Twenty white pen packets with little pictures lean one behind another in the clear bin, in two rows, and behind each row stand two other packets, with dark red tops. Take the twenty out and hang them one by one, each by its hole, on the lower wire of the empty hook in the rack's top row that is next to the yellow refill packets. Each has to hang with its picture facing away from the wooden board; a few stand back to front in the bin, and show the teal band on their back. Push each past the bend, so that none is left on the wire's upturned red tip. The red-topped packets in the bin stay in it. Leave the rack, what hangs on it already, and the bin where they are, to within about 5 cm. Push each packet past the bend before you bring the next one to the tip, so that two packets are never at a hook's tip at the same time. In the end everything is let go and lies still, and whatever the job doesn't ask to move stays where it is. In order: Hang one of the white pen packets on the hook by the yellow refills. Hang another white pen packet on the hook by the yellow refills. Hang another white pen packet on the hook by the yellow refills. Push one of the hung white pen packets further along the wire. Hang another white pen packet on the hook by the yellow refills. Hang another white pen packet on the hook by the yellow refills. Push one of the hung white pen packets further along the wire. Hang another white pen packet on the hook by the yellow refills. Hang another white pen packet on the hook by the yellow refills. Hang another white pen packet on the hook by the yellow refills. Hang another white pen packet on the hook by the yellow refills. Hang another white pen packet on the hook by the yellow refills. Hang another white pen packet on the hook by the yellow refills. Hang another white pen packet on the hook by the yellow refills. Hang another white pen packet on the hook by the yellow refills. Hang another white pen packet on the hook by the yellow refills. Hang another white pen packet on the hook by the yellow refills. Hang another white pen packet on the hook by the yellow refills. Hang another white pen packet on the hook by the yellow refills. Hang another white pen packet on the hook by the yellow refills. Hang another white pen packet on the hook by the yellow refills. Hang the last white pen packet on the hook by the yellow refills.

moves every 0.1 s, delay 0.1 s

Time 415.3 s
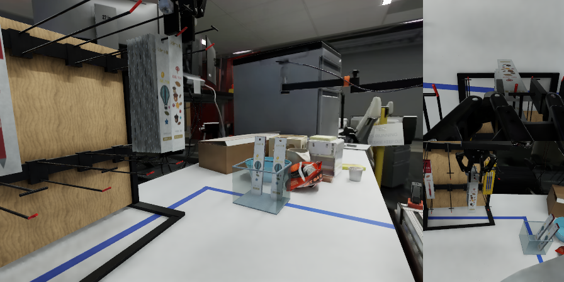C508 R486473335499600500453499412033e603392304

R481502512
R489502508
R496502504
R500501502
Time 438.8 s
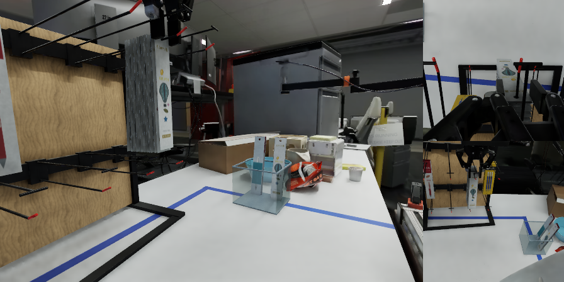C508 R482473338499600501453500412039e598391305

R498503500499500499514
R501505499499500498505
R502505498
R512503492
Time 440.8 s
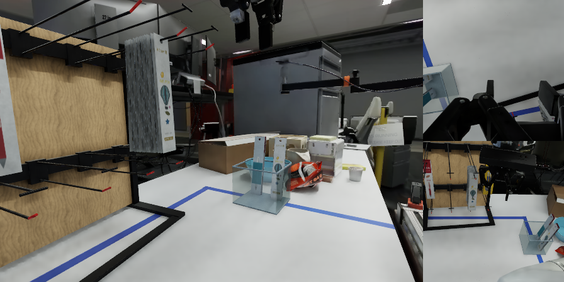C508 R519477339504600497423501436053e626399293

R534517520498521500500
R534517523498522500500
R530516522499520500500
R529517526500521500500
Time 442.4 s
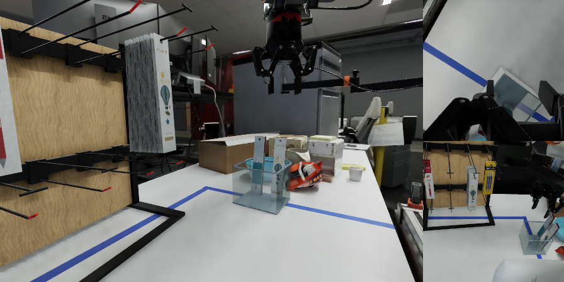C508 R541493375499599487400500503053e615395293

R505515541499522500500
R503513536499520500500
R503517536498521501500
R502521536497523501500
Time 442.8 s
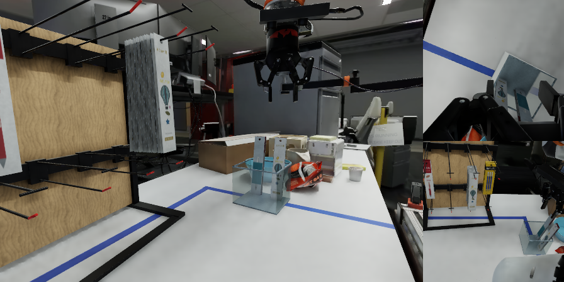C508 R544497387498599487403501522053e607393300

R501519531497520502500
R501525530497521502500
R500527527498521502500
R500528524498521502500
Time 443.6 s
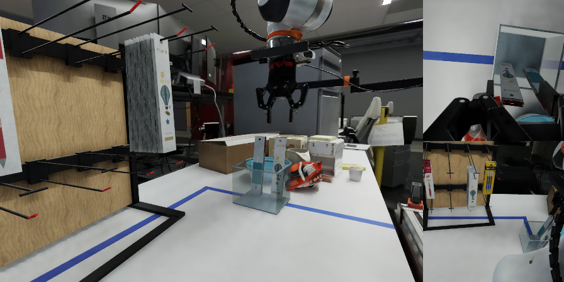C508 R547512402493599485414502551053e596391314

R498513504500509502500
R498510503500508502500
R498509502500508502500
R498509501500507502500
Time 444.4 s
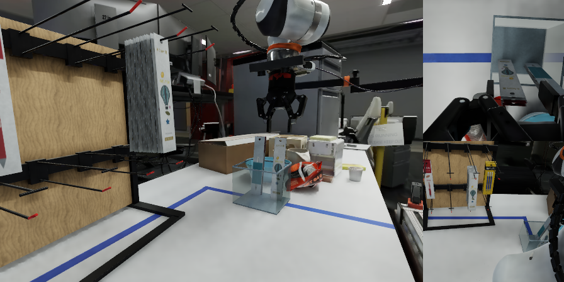C508 R548518404492599485417502556053e593392319

R498501498500505502500
R498500497500505502500
R498500497500504502500
R498500497500503502500
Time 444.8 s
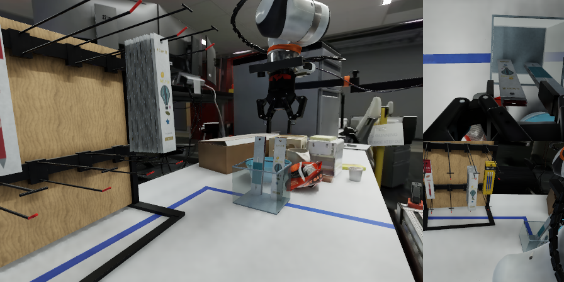C508 R548518405491598485418501558053e593392319

R499501497
R499501496
R500500496
R500499497
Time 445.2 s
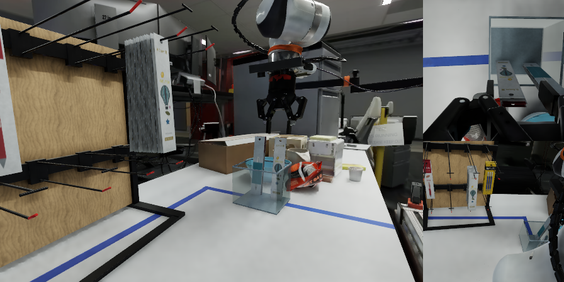C508 R547518404490598485420501559053e593392319

R500498498
R499498498
R499498499
R500498499
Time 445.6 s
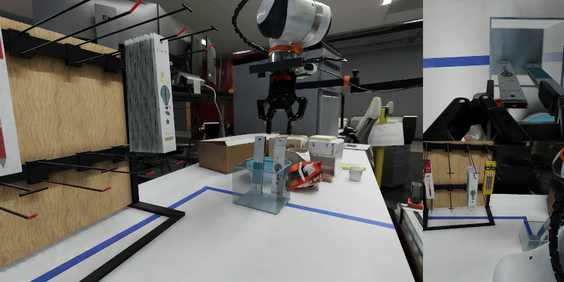C508 R547518404489598485420500559053e593392319

hold
hold
hold
hold
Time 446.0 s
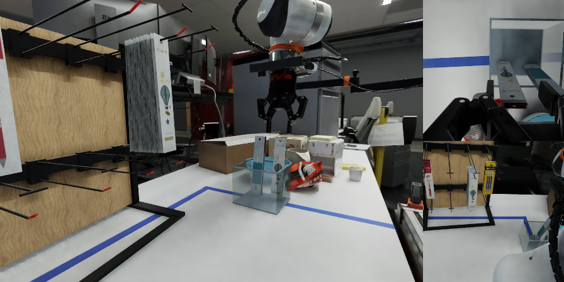C508 R547518404489598485420500559053e593392318

hold
R500506500
R501510500
R501513501
R501512502
R501512504
R501512505
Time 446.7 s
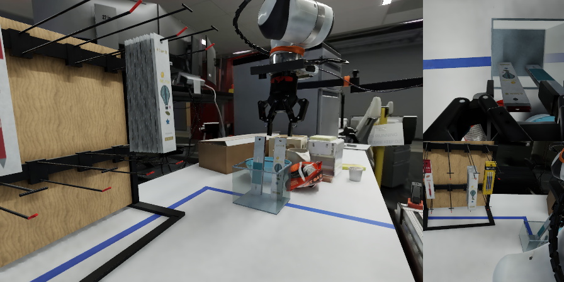C508 R548520403489598486420500560053e593392318

R502513507
R503514507
R503512507
R502510506
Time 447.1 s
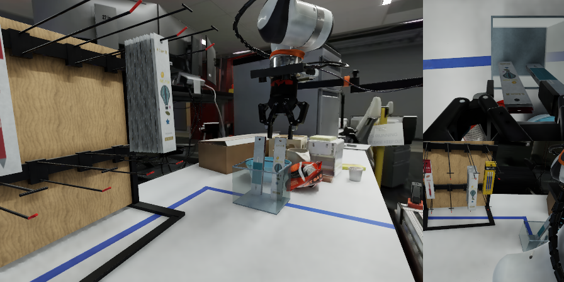C508 R548522404489598486420500561053e592392320

R501507506
R501506505
R501505505
R501504505
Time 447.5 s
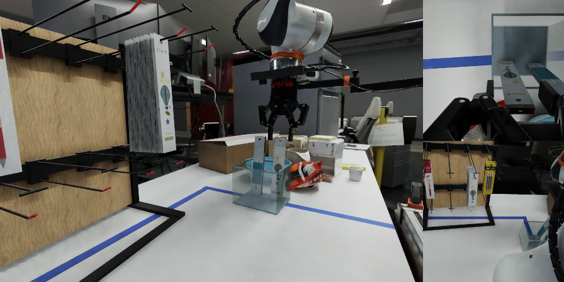C508 R548523404489598486420500560053e591392321

R501504505
R501503505
R500501504
R499499503
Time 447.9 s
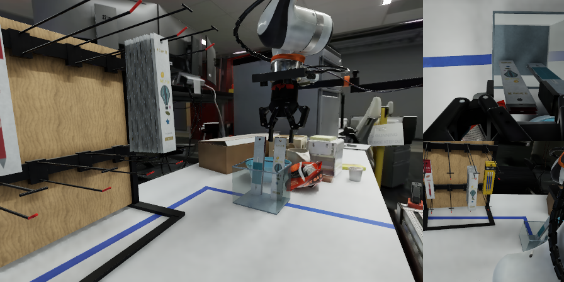C508 R549525404489598485419500559053e591392322

R498498502
R498498501
R498499499
R499500498
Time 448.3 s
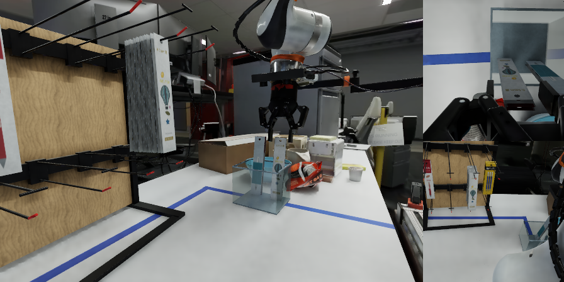C508 R549524406489598486419500559053e590392322

R499500498
R499500498
R500500498
hold
hold
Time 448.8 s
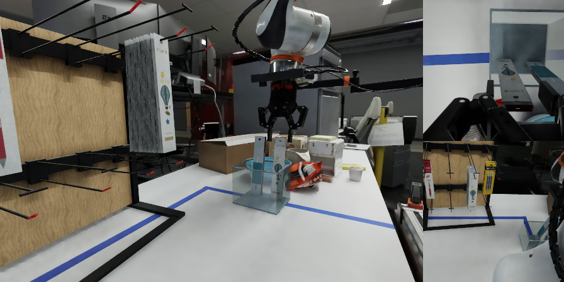C508 R549524405489598486419500559053e590392322

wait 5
R500500499500500500460
R501500500500500500460
R501500500500500500460
R501500500500500500460
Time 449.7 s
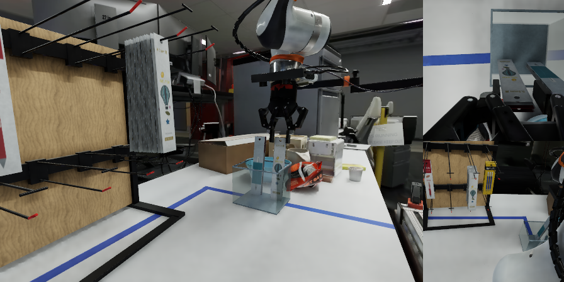C508 R549524405489598485419500559033e590392322

R500500500500500500467
R500500500500500500467
R500500500500500500467
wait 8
R500494499
R500488499
R499474499
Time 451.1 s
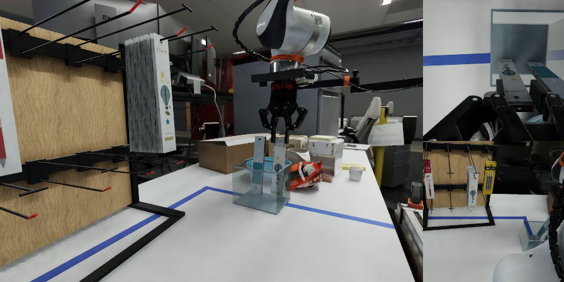C508 R549524405489598485419500559033e591392321

R499460499
R501442500
R503430501
R504424499503499499490
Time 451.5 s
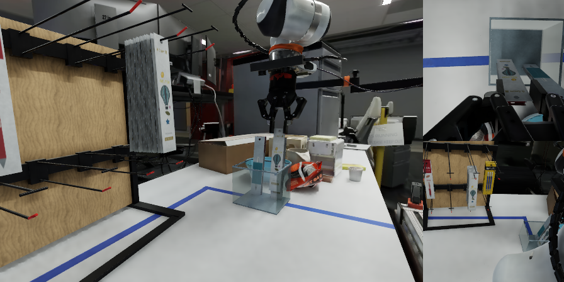C508 R547512405488598483419500559033e595392317

R505424498503497498490
R504435491503490497490
R502446486504483497490
R499460478505478496490
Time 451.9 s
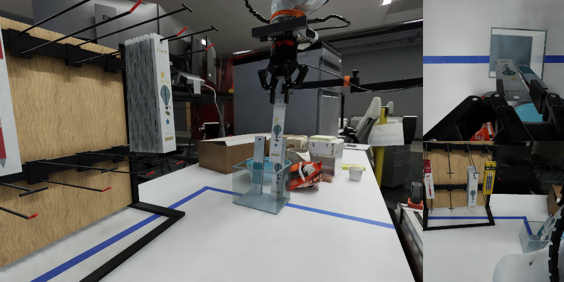C508 R547494404488598483416499554033e601391310

R496468473505474497490
R495476468505473497490
R495480465505472497490
R495484463506472497490
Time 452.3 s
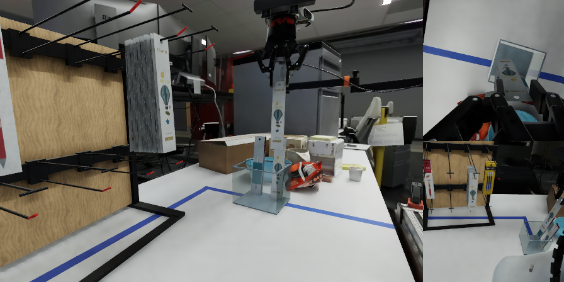C508 R544483394494598483404499529033e606392303

R495487461506472498490
R494489460507472499490
R494490460507472499490
R493491461507473499490
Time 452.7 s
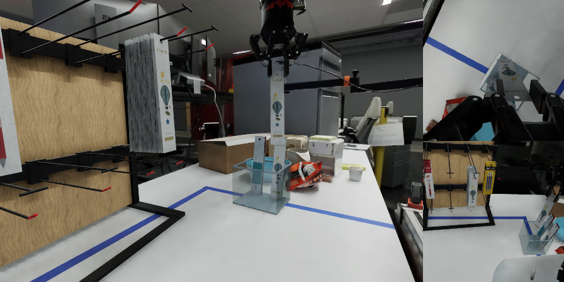C508 R540479383499599485400499502033e611394298

R491491462507473499490
R489492463507472500490
R488493464507472500490
R487494466507472500490
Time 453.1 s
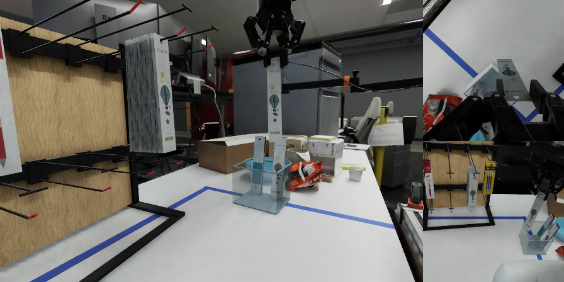C508 R534476371501599488403498475033e617396294

R486494467507472500490
R485494468507472500490
R483495469507473501490
R482495470507473501490
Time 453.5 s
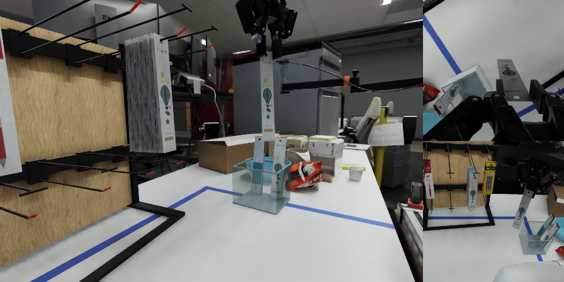C508 R528474361502600491412498453033e621397293

R481495470506473501490
R480496471506472502490
R479496471506472502490
R478496471506473503490
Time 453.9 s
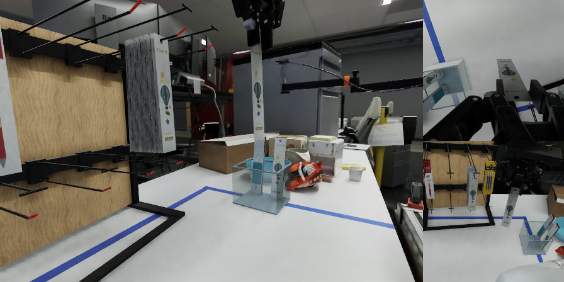C508 R521472351503600494428498431033e624398295

R476496471505473504490
R472497469505479504490
R470497469504484504490
R470498471503489504490
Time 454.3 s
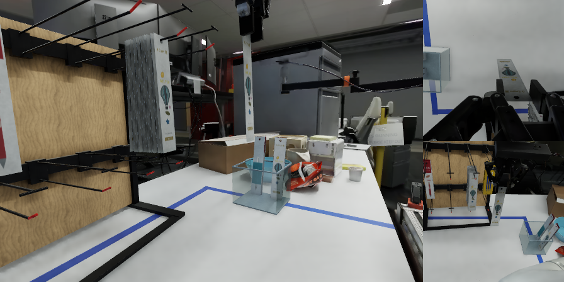C508 R515471339503600497448499414033e625398297

R476498482503493503490
R474499490503497503490
R472500496502499503490
R470501497502500502490
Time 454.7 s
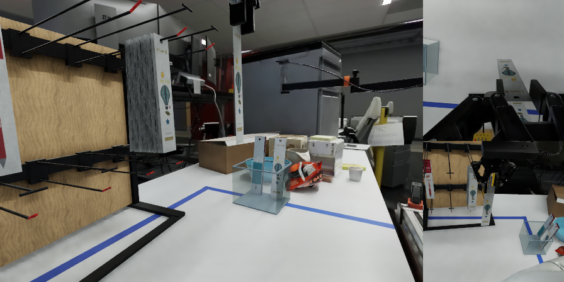C508 R510471333502600498454499411033e624397298

R471501497
R473501497
R475500497502501502490
R477500498502501503490
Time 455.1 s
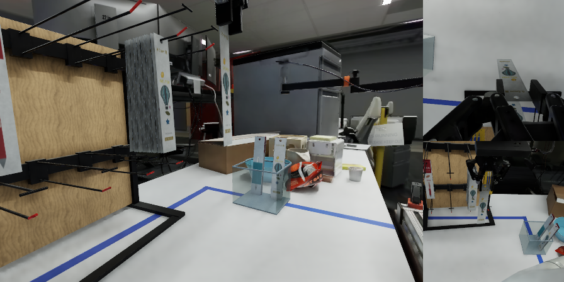C508 R506472331502600498454500411033e620396299

R478500498502501503490
R479500498502501503490
R480500498502502502490
R483500499502502502490
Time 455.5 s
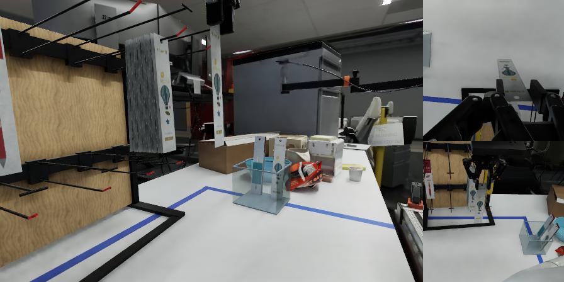C508 R503472331502600498455499411033e618395300

R485499500502502502490
R487499500502501502490
R488499500502501503490
R489499500502501503490
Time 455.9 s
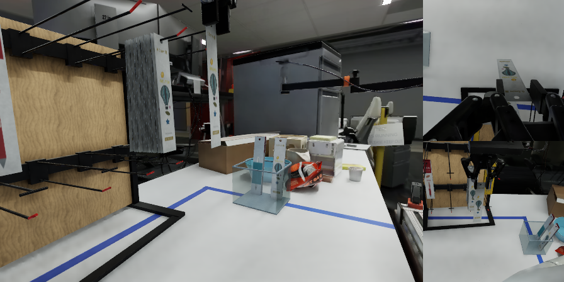C508 R502472330502600498454500411033e616395300

R489499500502501503490
R491500501
R494500501
R497501502
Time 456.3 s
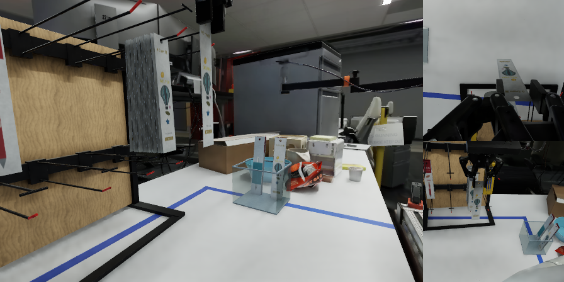C508 R499472330500600500454500411033e616395300

R499500502
R500500502
R501500502
R501500502
R501500502
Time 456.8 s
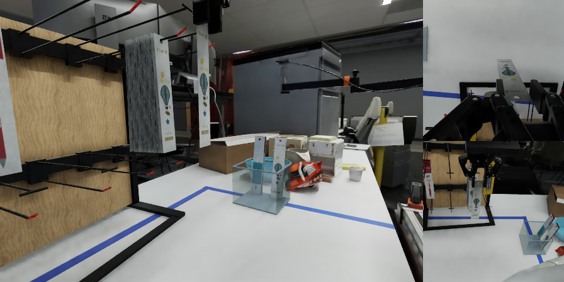C508 R499472330500600500454500411033e615394300

hold
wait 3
R497500501
R494500502
R490500503
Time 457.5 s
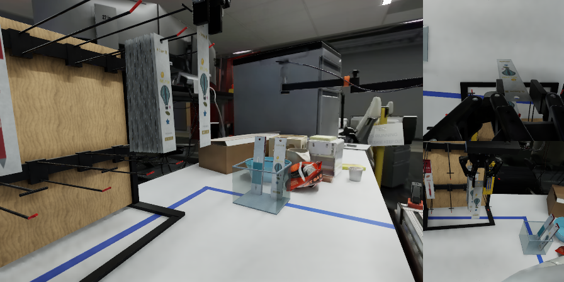C508 R499472331499600500453500412033e615394300

R488500504
R490500503
R490500503
R490500503
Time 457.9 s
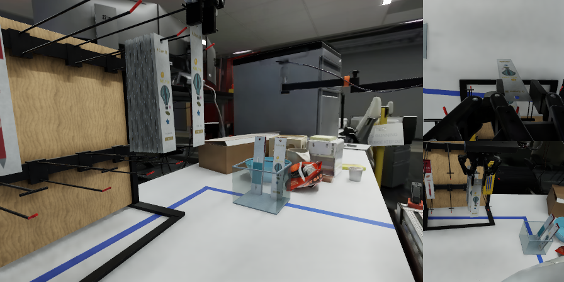C508 R496472331499600500453500412033e613394301

R491500503
R491500503
R491501504
R492501503
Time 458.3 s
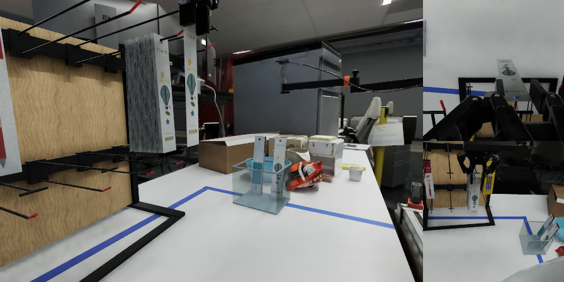C508 R494472332499600500453499411033e610393301

R494500503
R496500502
R498500502
R499500502
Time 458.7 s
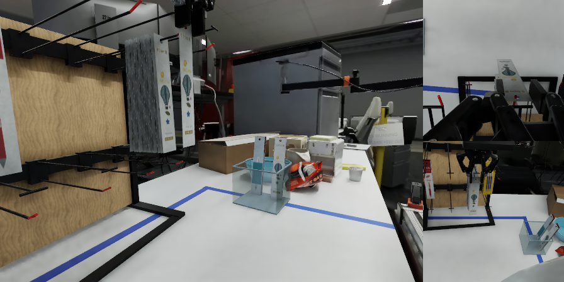C508 R492472332500600500453499412033e608393302

R499499502
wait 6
R494503504
R488507507
R479508511
R473507514
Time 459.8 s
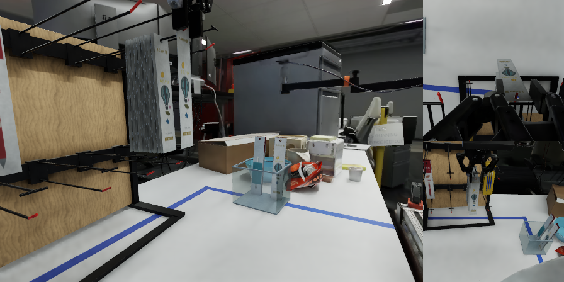C508 R490473333500600500453500411033e606392303

R471505515
R471502514
R480502509
R489502505
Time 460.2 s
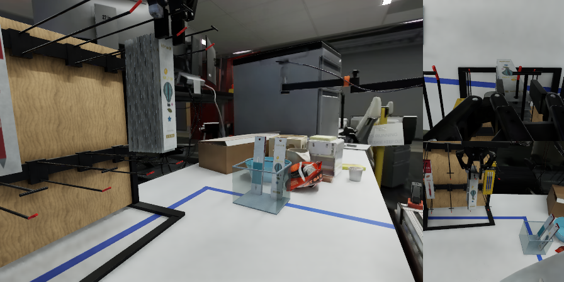C508 R483474338499600501453500412033e599391305

R495502502
hold
R502502500499499499520
R502502500499499499520
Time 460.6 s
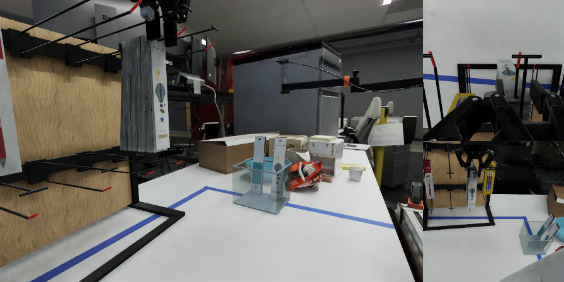C508 R481474338499600501453500412033e596391306

R502502500499500499520
R502502499499500499514
R502502499500500499505
R502501498
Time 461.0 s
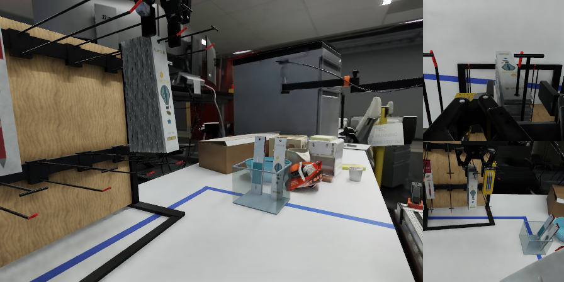C508 R481474339500600500453500411053e596391306

R512500493
R521499488
R534499481
R546498476
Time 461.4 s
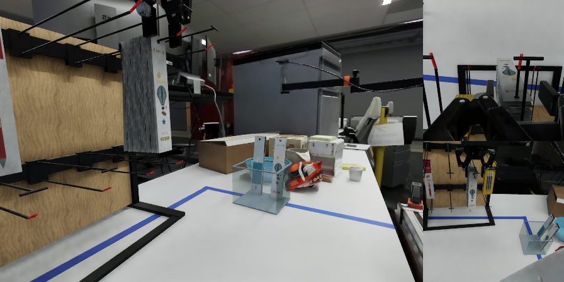C508 R483474337501600500454500411053e599391305

R548497475
R553498476500498502500
R556500476500495502500
R558502477500493503500
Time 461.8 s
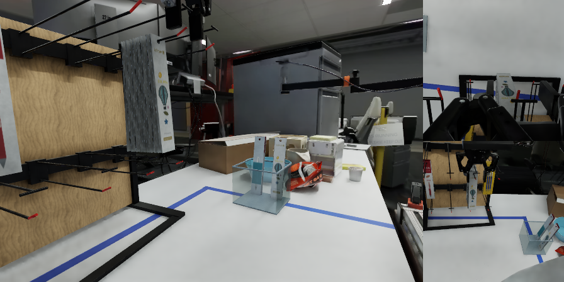C508 R494473332501600501456501410053e609393302

R560505483499490503500
R561508490499487503500
R560510495499486504500
R557513504500484504500
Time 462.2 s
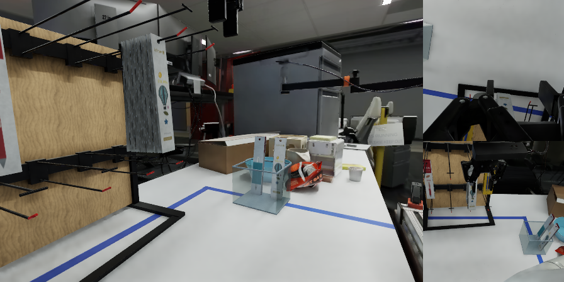C508 R508474330500600501467500405053e624398299

R555515511500484504500
R553516515501484504500
R549517520500484504500
R545518523500483504500
